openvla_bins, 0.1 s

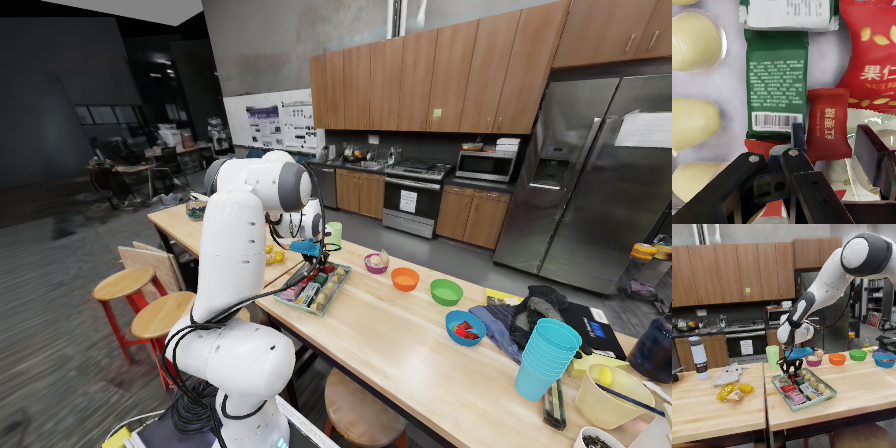R -91 205 1062, 4 90 44, -91 -15 39, 38. Camera 701, -5 -90 -44

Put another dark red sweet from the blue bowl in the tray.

134 118 118 128 131 129 111
